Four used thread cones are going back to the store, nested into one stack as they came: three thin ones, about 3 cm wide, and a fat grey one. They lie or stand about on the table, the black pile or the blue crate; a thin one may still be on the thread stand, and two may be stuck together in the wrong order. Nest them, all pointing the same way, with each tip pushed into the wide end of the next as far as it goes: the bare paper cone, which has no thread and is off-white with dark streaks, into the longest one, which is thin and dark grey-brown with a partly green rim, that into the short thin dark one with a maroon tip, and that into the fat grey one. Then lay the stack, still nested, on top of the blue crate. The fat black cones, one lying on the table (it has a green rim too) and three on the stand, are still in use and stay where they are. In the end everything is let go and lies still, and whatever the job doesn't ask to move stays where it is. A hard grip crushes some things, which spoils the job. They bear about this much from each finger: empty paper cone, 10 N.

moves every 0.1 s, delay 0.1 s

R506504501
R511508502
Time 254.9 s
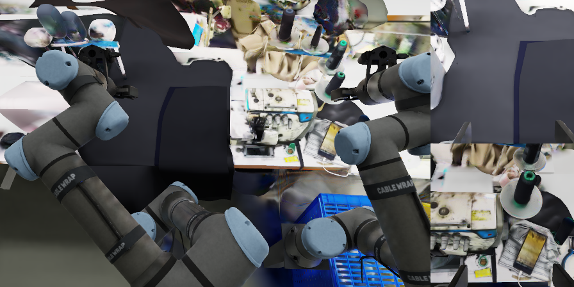C562 R598662375504588548600498496087 L420662380501588548600499499087

R527519506500500500477
R541530508500500500477
R558542511500501500477
R570551513499502499490
R579556514498504498487
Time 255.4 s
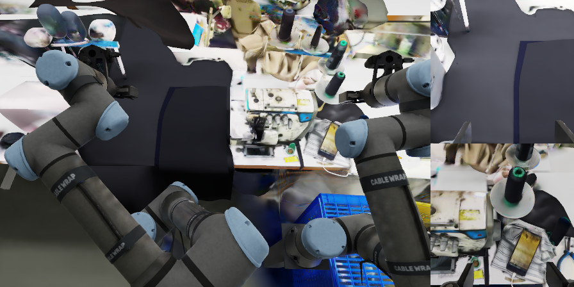C562 R607668376504588548600498495070 L420662380501588548600499499087

R584559514497507498500
R586559513497509497500
R587559512496511497500
R587559511496511496500
R588559511495512496500
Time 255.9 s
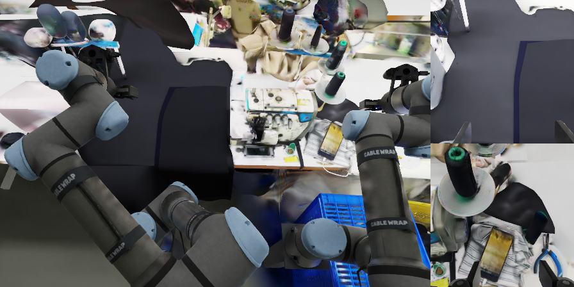C562 R634687380510589544599495487064 L420662380501588548600499499087

R588558511495512496500
R589558511495513496500
R589557511495513496500
R589555512496513496500
R589555512495513495500
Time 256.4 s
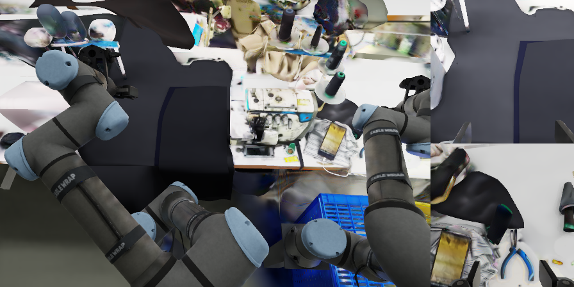C562 R658703383518591538597491476064 L420662380501588548600499499087

R589556513495513495500
R589557513496512496500
R588559514496511496500
R585562516497508497500
R582566517498506498500
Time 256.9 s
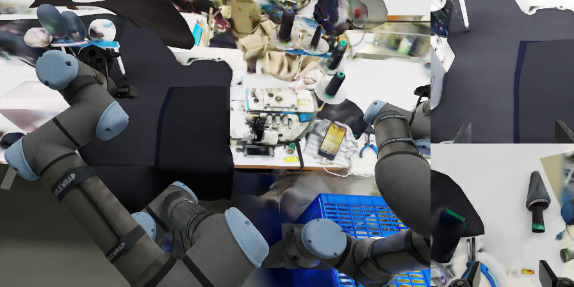C562 R687721386527591530592485464064 L420662380501588548600499499087

R571565518499504499500
R561564518
R544553515
R531542512
R519528508
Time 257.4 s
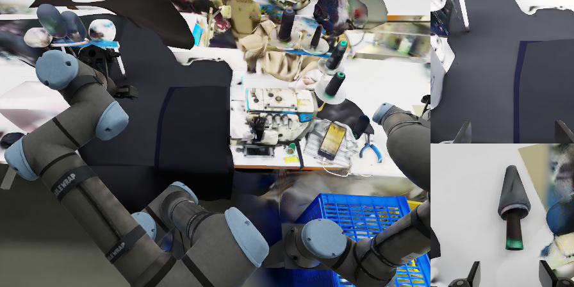C562 R705739391529592528591484461064 L420662380501588548600499499087

R511517505
R506509503
R503504502
R501501501
hold
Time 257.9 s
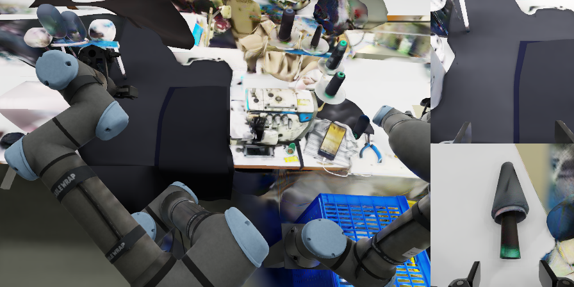C562 R708744392529591528591484461064 L420662380501588548600499499087

hold
R499498500
R499498500
R499498500
R499498500
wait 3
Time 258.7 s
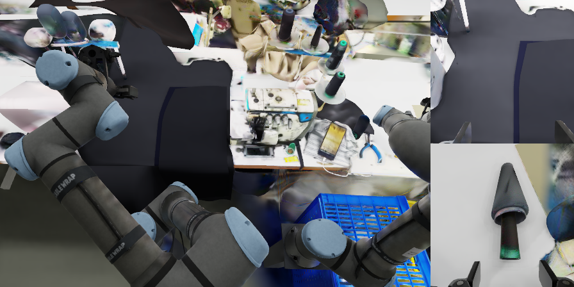C562 R708743392529591529590484461064 L420662380501588548600499499087

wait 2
R503507501
R505513502501500499500
R510526506
R514538508503500498500
R516545510503500498500
R517547513
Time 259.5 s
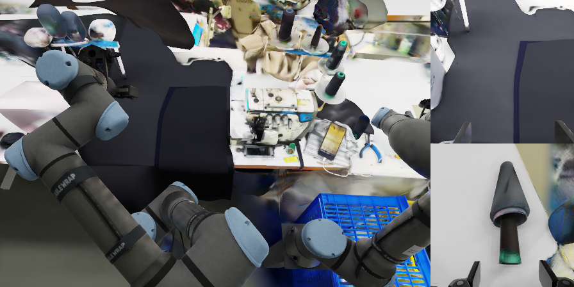C562 R710748393530591530590483460064 L420662380501588548600499499087

R515541512502500499460
R513534511501500500460
R509524508501500500460
R506516505
R504509503500500500460
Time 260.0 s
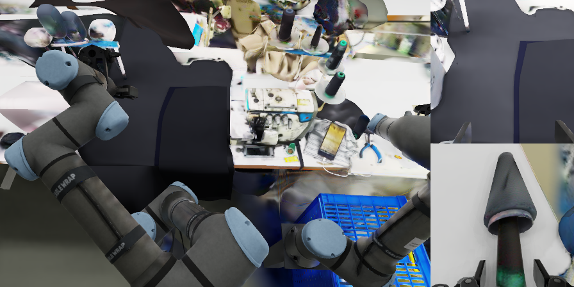C562 R714759396531590531590483460046 L420662380501588548600499499087

R502505501500500500461
R502503500500500500470
R501503500500500500470
R501503500500500500470
R501502500
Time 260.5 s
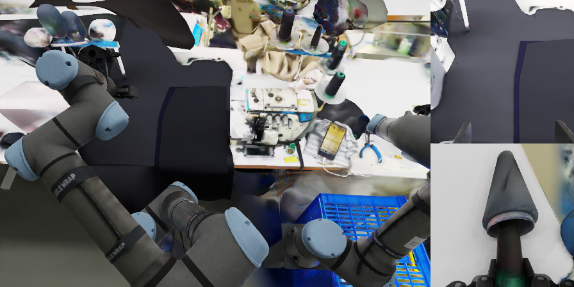C562 R714761397531590532590483460030 L420662380501588548600499499087

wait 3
R499500497
R498499494
R494496486
R491494478
R486490466
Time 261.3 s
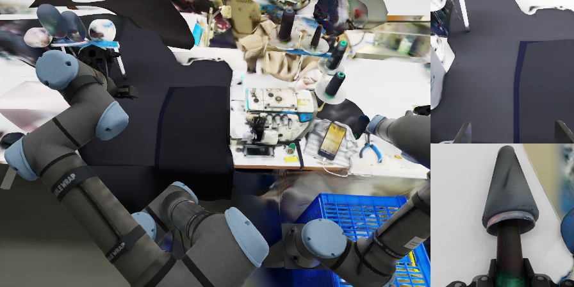C562 R714761396531590531590483460030 L420662380501588548600499499087

R483487458
R480485451
R479484446
R481486453
R484488460
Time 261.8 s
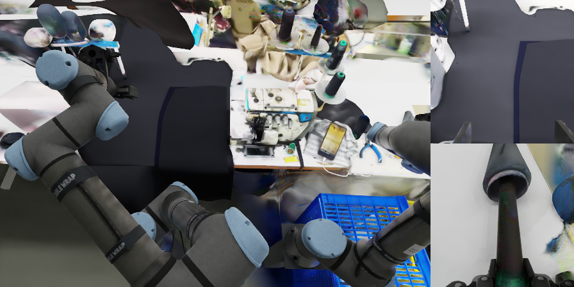C562 R708758382530590531590483460030 L420662380501588548600499499087

R489491473
R493494483
R496496491
R498497496
R499497498
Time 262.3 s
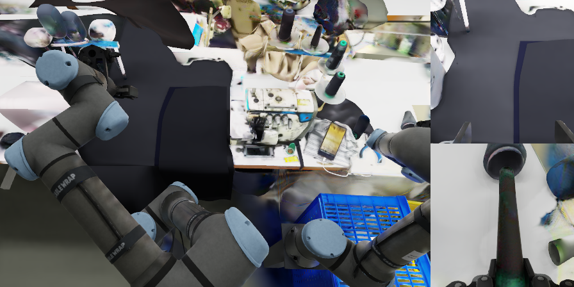C562 R705756375530590531590483460030 L420662380501588548600499499087

R499497499
R499498500
hold
hold
hold
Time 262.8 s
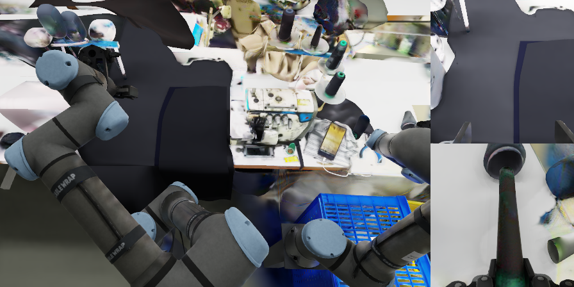C562 R705756375531590532590483460030 L420662380501588548600499499087

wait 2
R500496499 L506502500
R500491498 L512503500
R496478494499498502490 L529509500500500500473
R492466491498496503490 L543513500500500500473
R480452487494487510490 L562519500500500500473
R468441484491478516490 L577523500
R448440484486467524490 L588526500500504502487
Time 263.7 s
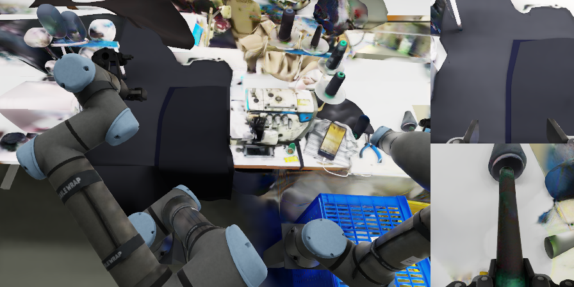C562 R703749373526591531592486464030 L429665380501588548600499499067

R431440484483458531490 L595528499500507503500
R414449488480452535490 L598529498501514506500
R403456491479449538490 L600530498501520508500
R397467496479448539490 L601530498501527511500
R393476501479447540490 L602530497501532512500
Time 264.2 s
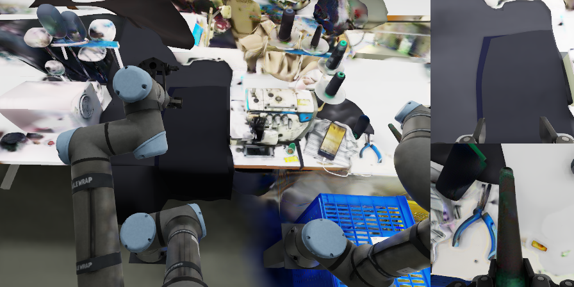C562 R679732371481597513598518511030 L460674379503588548599504486060

R393487505478446540490 L602529497502535514500
R395494508478446541490 L603529496503536514500
R402499508478448539490 L604529496504536514500
R409502508479451537490 L605529495505536514500
R427502505483460530490 L606529495506536513500
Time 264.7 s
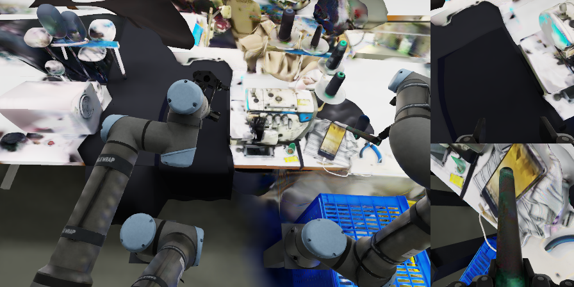C562 R650730373448582476568556547030 L488682378508587548588517455060

R442502504487469524490 L607529495507536513500
R462501502491480516490 L607528495508536512500
R478501501495488509490 L608527495509536512500
R488501501497494505490 L607527494510536511500
R495501500499497502490 L607527494510536510500
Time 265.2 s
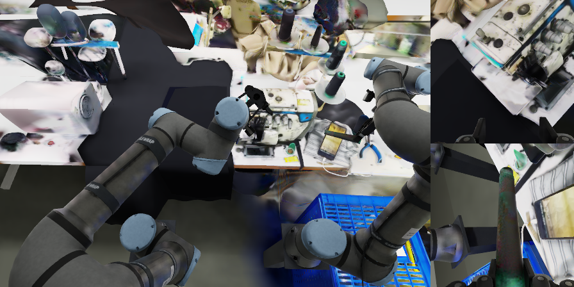C562 R634730375442564450536575555030 L522691375516584551559533427060

R498501500 L606527494511535509500
L606527494511535509500
L605526494512535508500
L605526494513536507500
L605526495514537506500
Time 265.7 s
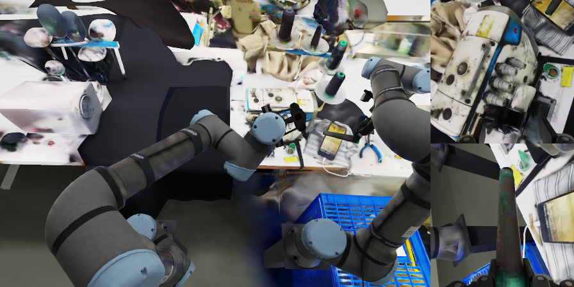C562 R633730375442564449534576555030 L551698373526581553530545416060

L605526495514537505500
L605527495514536504500
L605528496513534503500
L603529497511528502500
L602531499509522502500
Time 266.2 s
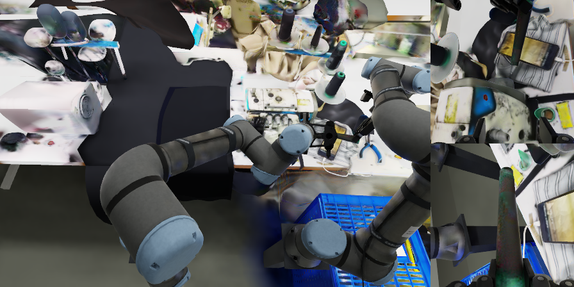C562 R633731375442563449534576555030 L582706371542575551496558418060

L596534503506514501500
L590536507504509501500
L576537511502505500500
L563537514
L546531513
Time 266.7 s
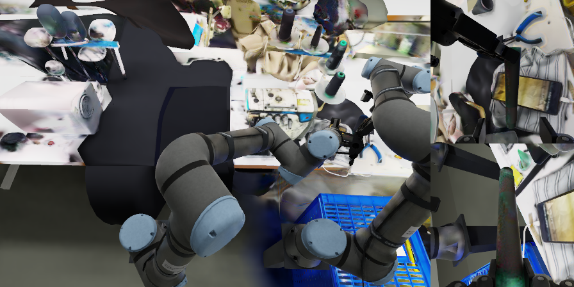C562 R633731375442564449534576555030 L610716371549572549483563424060

L532525512
L519517508
L511510505
L506506503
L503503501
